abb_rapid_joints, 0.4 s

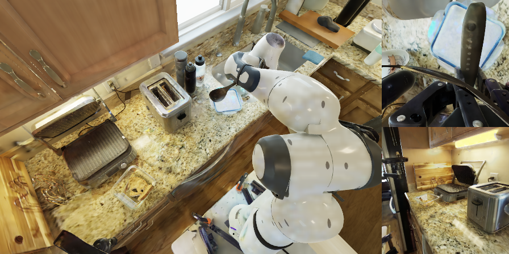R joints 12 4 -51 -121 18 141 -137, 506 -379 231, 32 -10 -94, -94 6 -33, 21. Camera 159 199 938, 36 -29 -89, -62 -79 0
MoveAbsJ [11.7,4.1,-50.9,-120.6,17.9,140.8,-136.7], vmax, fine, tool0;
g_MoveTo 20.6;

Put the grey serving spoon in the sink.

MoveAbsJ [3.2,18.5,-47.1,-110.5,31.7,141.3,-143.3], vmax, fine, tool0;
g_MoveTo 0.0;
